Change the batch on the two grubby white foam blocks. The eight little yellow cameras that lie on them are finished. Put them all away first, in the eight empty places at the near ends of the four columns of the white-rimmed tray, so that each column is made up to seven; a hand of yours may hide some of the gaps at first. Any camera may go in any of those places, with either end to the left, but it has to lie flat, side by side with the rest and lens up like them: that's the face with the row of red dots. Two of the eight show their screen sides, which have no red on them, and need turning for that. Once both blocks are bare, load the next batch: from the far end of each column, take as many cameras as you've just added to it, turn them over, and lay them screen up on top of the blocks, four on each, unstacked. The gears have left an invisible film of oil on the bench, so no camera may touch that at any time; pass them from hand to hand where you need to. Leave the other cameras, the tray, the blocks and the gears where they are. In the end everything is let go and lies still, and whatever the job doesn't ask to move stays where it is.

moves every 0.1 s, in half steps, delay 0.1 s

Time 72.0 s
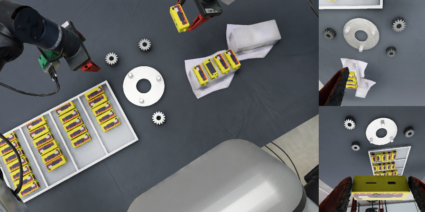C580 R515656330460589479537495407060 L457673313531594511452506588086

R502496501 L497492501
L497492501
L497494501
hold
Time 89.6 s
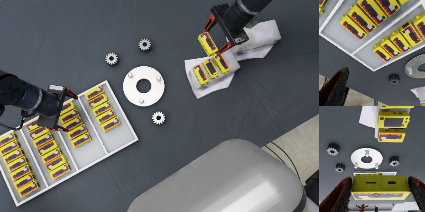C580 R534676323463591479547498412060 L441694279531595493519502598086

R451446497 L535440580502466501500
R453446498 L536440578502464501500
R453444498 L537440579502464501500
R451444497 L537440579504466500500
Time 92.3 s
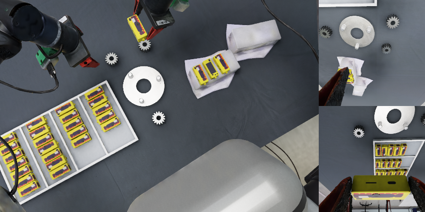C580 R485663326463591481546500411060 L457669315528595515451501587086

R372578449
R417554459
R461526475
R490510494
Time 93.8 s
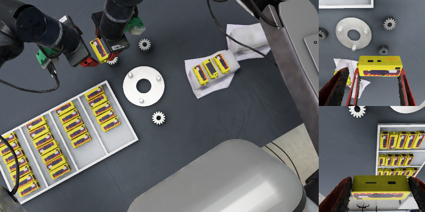C580 R464676318464591479548499412060 L457672316526595517451498587086

L516526496
L507510500
L506504501
L506504501
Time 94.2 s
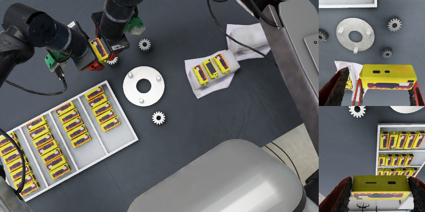C580 R464676318464591479548499412060 L459676315526595515451500587086

L504504500
L504502500
L504504500
hold
hold
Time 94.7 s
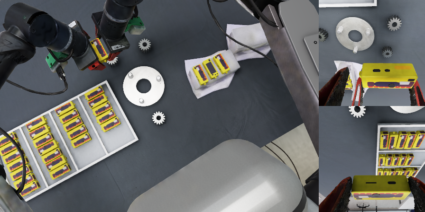C580 R464676318464591479548499412060 L460676315527595515452499587086

hold
hold
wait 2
L498500499499498502461
L498500499499498502461
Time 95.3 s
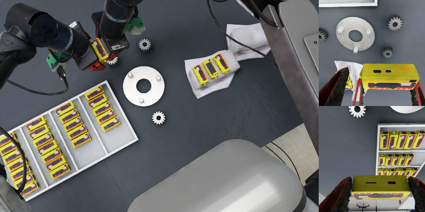C580 R464676318464591479548499412060 L460676315526595515451499587080

L500500500500500500473
L503498499500500500487
L501498498500500500487
L501500498500500500487
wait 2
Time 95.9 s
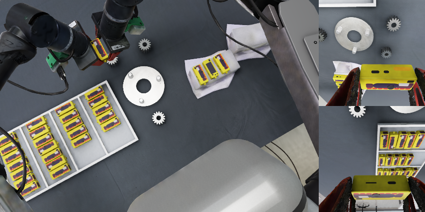C580 R464676318464591479548499412060 L460676316526595516451499587060

hold
hold
R502500501501500498527
R502500501501500498527
R503498499500500500520
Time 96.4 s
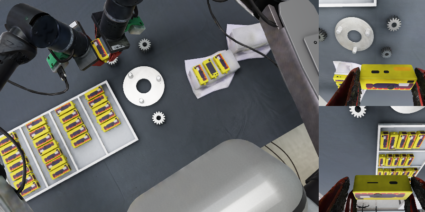C580 R463676318464591480548499412074 L460676315526595516451499587060

hold
R504490500 L496488500
R508484502 L492478498
R511470504 L488468497
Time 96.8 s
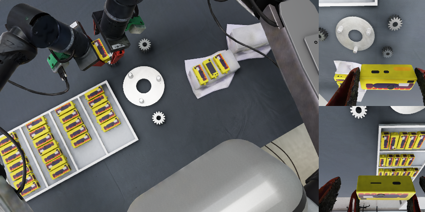C580 R464676319464591480547499412085 L461676315527595515451500587060

R516462505 L483458497
R516464505 L482460499
R514472504 L482466499
R509484501 L488478497
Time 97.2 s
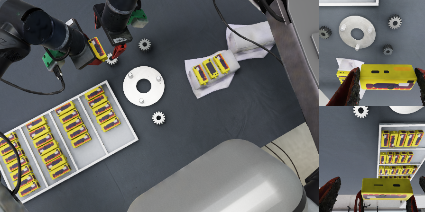C580 R465670320464591480547500412085 L460672314527595515451500587060

R504494498 L491488499
R503498495 L493492500
R503498495 L493494500
R503498495 L493494500
R503498495 L493494500
R502498497 L495494501
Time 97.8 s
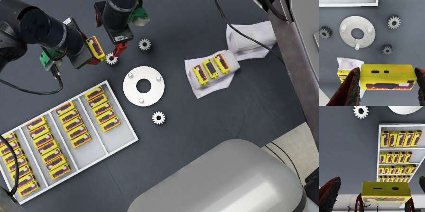C580 R466669320464591480547499412085 L459670314527595515451500587060

L496496500
hold
hold
hold
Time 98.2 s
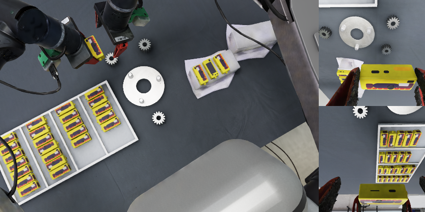C580 R467669320464591480548499412085 L458669314526595516451499587060

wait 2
R507506504
R530520515
R561540531
R595562543497502501500
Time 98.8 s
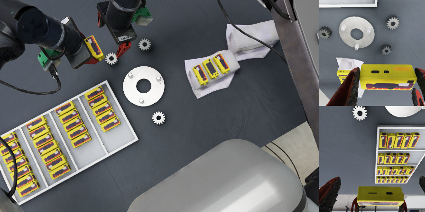C580 R470669321464591480549500413085 L458669314526595516451499587060

R627580548
R653590547496506502500
R672592537496506502500
R686592522497506501500
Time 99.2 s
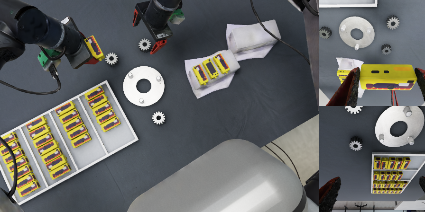C580 R489681327463590478550500413085 L458669314526595516451499587060

R689584505
R685574491
R673562480502504497500
R655548472502504497500
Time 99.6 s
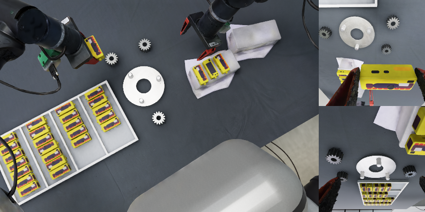C580 R523696328462590478550499413085 L458669314526595516451499587060

R627534467
R598524474
R561514482501504498500
R527508493
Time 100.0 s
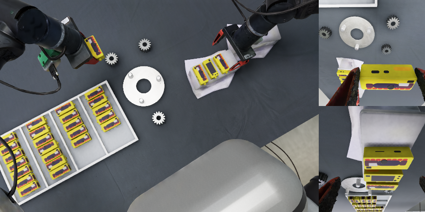C580 R549703322463591479548500413085 L458669314526595516451499587060

R504504498
R498504499
R498504499
R498504499
hold
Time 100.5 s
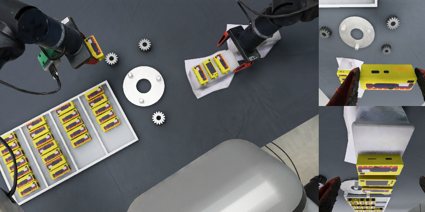C580 R551704321464591480548500412085 L458669314526595516451499587060

hold
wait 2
L498504499500502500490
L495512493499508502490
L491526483498518503490
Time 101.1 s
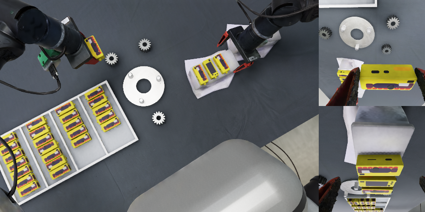C580 R551704321464591480548500412085 L458669314526595515452499588060

L486540471498524503490
L482554459497530505490
L475570451496538507490
L473576443496542507490
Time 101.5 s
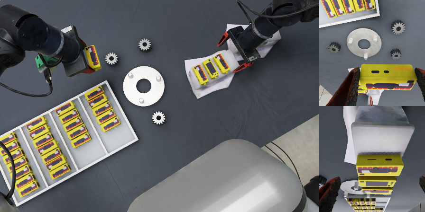C580 R551704321463591480548500412085 L456674308525596510471497596060

L473582436495546504490
L472586428495552504490
L469588422494552503490
L472588417493554500490
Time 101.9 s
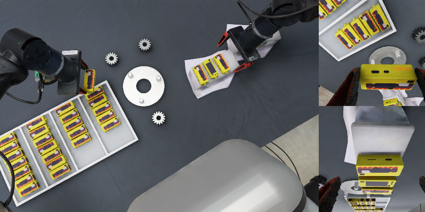C580 R551704321463591480548500412085 L451686298522597502503498600060

L474586413494556499490
L475582412494556499490
L478578411492554498490
L479574412493552496490
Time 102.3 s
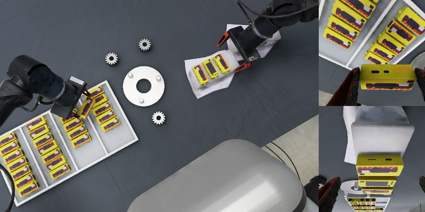C580 R551704321463591480548500412085 L446702281519597489548501588060

L485568415494548494490
L484560419492544493490
L486554427492540493490
L489546436494534494490
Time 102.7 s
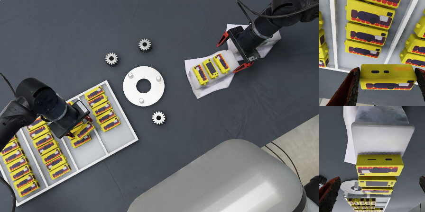C580 R551704321463591480548500412085 L443712267517596479576501566060

L494538446496528495490
L495528458495520497490
L497520473497512498490
L498514487
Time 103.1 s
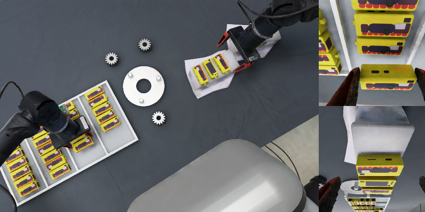C580 R551704321463591480548500412085 L442718258516595474586500551060

L501508494
L502506497
L499506497
L499506497
L499506497
L501506498
